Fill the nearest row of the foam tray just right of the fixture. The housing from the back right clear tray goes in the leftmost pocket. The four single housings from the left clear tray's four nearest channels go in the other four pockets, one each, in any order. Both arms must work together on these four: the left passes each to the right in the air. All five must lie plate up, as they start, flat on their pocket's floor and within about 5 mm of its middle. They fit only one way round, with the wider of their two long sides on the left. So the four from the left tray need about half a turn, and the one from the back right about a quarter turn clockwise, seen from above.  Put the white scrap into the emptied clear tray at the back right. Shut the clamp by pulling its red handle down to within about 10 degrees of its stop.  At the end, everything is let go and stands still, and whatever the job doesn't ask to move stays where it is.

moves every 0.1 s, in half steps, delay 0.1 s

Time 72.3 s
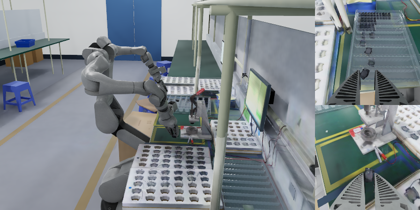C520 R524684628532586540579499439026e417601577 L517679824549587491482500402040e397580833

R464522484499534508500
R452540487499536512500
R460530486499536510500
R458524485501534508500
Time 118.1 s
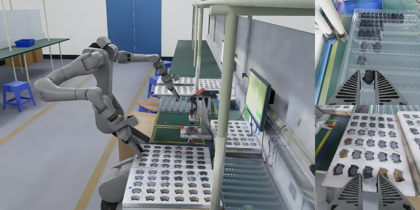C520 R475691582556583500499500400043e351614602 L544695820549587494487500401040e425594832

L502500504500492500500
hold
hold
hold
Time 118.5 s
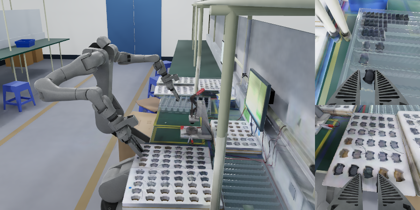C520 R475691582556583500499500400043e351614602 L544695821549587496492500400040e425596832

hold
L500498496
L497498494
L495498494500506500500
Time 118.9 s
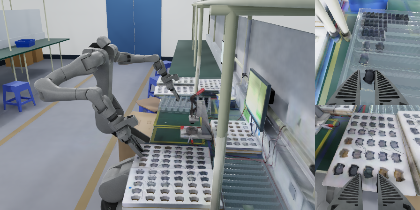C520 R475691582556583500499500400043e351614602 L544695821549587496492500400040e424596832

L491498495500512500500
L490498501500514500500
L488500501500516500500
L490504505502508502500
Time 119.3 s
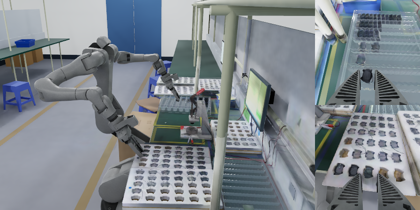C520 R475691582556583500499500400043e351614602 L543693819550586491484499401040e424594832

L492508505
L496504502500500502495
L498500502500500500495
L498502502500500500494
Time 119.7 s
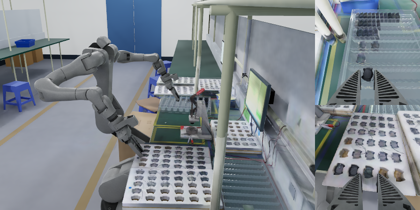C520 R475691582556583500499500400043e351614602 L542693820549587491482500402036e423592832

L496502502500500500494
L496502502500500500494
L498502502500500500494
L500502500500500500494
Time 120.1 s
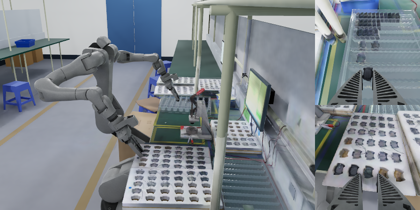C520 R475691582556583500499500400043e351614602 L542694820549587491482500402028e423592832

L500500500500500500495
L500500500500500500495
R500488500 L500486500500500500507
R500474500 L500472500
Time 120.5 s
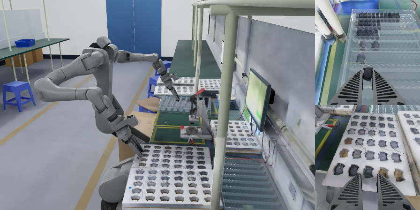C520 R475691583556583500499500400043e351614602 L542693820549587491482500402027e423592832

R500462496 L498460498
R498460496 L496456496
R496454498 L498448496
R496450498e498474484 L497442494
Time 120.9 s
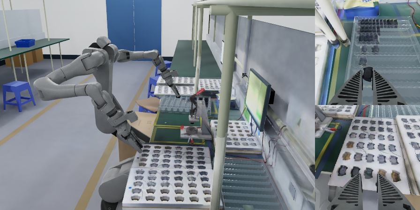C520 R474683583556583500499500400043e351613601 L542685821549586491482500402027e422591832

R498470498e499478488 L497462494
R498496498 L499486494
L499496494
L502496496
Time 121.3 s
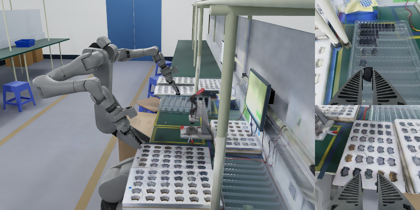C520 R474679583556583500499500400043e351610600 L542679821549587491482500402027e422589833

L502496496
L502496496
hold
R502498498
hold
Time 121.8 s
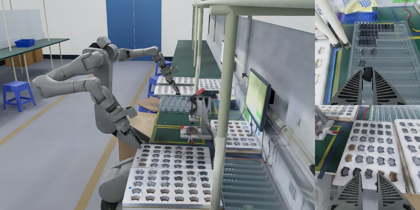C520 R474679583556583500499500400043e351610599 L542679820549587491482500402027e422589833

hold
R510498521500490500500 L493500471500510500500
R519498546500480500500 L485500441500522500500
R523498560500474500500 L480504430502526500500
R521500564500472502500 L482506430502526500500
R521500564500472502500 L482504430500528500500
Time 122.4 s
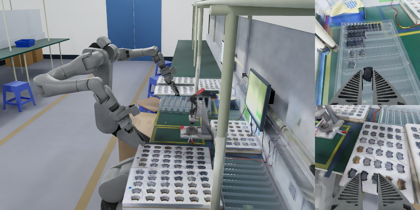C520 R477678591555583507513500401043e353608596 L539678808547587484468499405027e421588833

R521500562500474502500 L482502432500528500500
R521500562500474500500 L482504430500526500500
R521500564498472500500e532504480 L482504428500526498500
R521500564500474502500e538506480 L482504430502526498500
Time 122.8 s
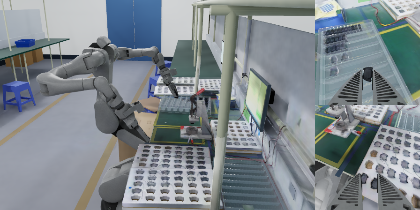C520 R482678603553583517531500405043e358605591 L536678794543586474451499413027e422585833

R525496560500474500500 L480504428502528500500
R522500556498474500500 L482504428500528500500
R523500560500474500500 L482504430500526500500
R521500560500474502500 L482504430500526500500
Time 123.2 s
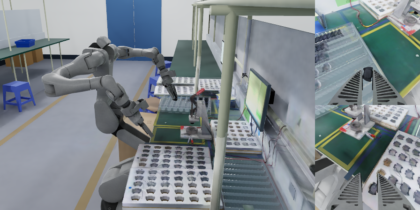C520 R486678615549583526547500412043e366604587 L532678779538586467436499423027e425583832

R523498560498472502500 L482502428500528498500
R525496560498472500500e556500480 L482502428502528498500e523494493
R525496560500474500500e555502484 L480504428502528500500e529492493
R528492557500474498500 L496486428500528496500
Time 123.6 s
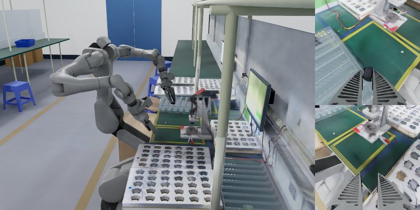C520 R490678627542584534563501422043e377602582 L527681765530587460423497437027e429581831

R526494557498474498500 L498486430499528494500
R524496558498474500500 L488494427500528496500
R523496560500472500500 L500480426499528494500
R523496562500472500500e567486491 L514464424499526490500
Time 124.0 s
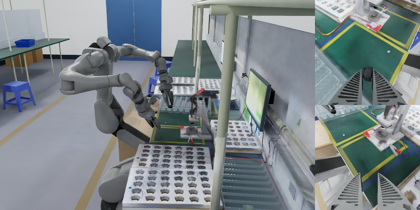C520 R495677639535584541576500435043e389600579 L521684751520587455412495452027e437580829

R524496558498474500500e572482492 L519458419499528488500e538550496
R538482552498474496500 L517460418497528488500e540572494
R530488557500474498500 L504470411493526493500
R551470561499470492500e592538498 L493484418496526496500
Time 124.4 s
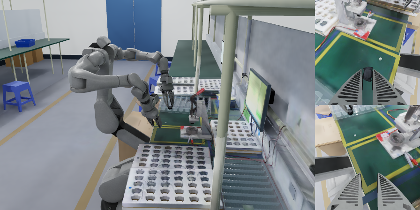C520 R496681650525585546585504448043e401599578 L520681736514586451405498469027e445588828

R564462565497466490500e610570510 L493484420498528496500
R567458579497462490500e626592526 L495484422497528494500e553542472
R571454599499456490500e641596539 L495484422497526494500e553536468
R573450615499452490500e654584549 L485492419498526498500
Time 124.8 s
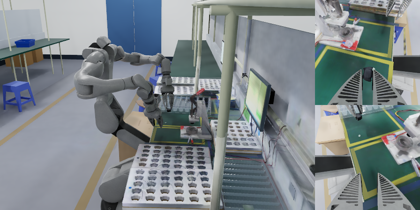C520 R498682655519585548590504457043e410607579 L517680722505585448401499488027e454596823

R573448619499452490500e657562553 L492488424498526496500
R568450609499458490500e642538551 L498488428498522496500
R560454588499470490500e613514542 L497490434500518496500
R545462559501484492500 L498492444500514496500
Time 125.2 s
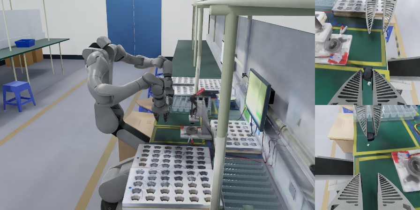C520 R505679673507585552598503482043e430618586 L513680707497585448400499504027e465601816

R524484532500492498500 L500494460498508498500e530490481
R511496525 L500498468e525486485
R507498523e521492506 L507494473
R504500522e516488502 L501498476
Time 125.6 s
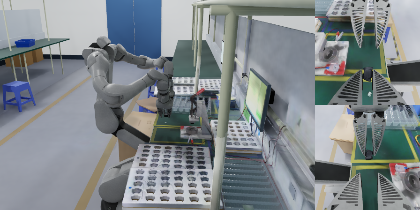C520 R510677681506585553599501488043e439619591 L513680699495585447400499509027e470601812

R508494515 L498502480
R504498514 L498502484500502500500
R499500512 L501502488
R501500510 L503502490e511490493
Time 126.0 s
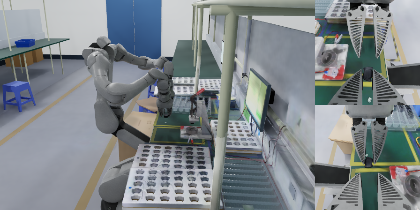C520 R511676684506585552599501487043e442618592 L512680696494585447400499510027e473601810

R501502508 L501502492e511488495
R503502508e508490497 L505496491
R503502506e508488497 L501500490
R506496499 L497502492
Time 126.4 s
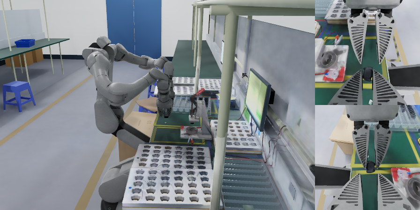C520 R510677686506585553599501488043e443618592 L512680694494585447401500510027e474600809

hold
hold
hold
R498510504500498500500
R501516508
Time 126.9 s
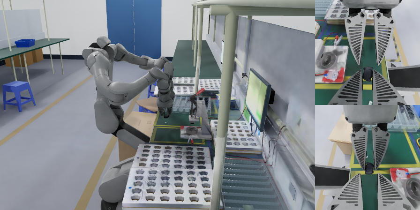C520 R511677686506585552599501488043e444617592 L512680693494585447401499510027e475600808

R505514510
R503514510
R503512510
R501510508
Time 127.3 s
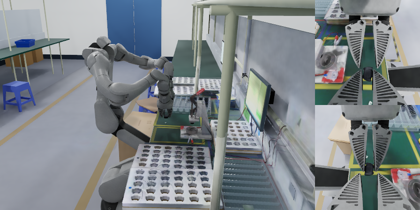C520 R511680688506585552599501488043e444618593 L512680693494585447401499510027e475600808

R500506504
R500508504
R503510506e506496503
R503510506e506498503
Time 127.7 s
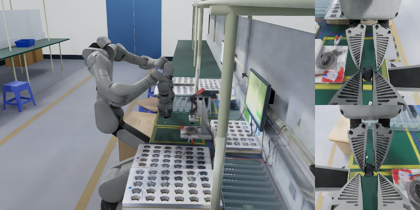C520 R511681689506585552599501488043e444619594 L512680693494585447401499510027e475600808

R504500504
R502500504
hold
R502500502500498500495
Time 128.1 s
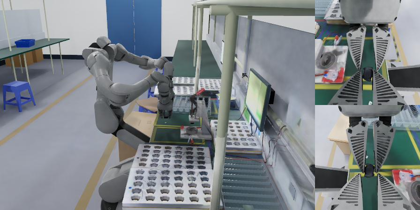C520 R511682689506585552599501488043e445619594 L512680693494585447401499510027e475600808

R502500500500498500495
R502498502500498500494
R500500500500500500494
R500500500500500500494
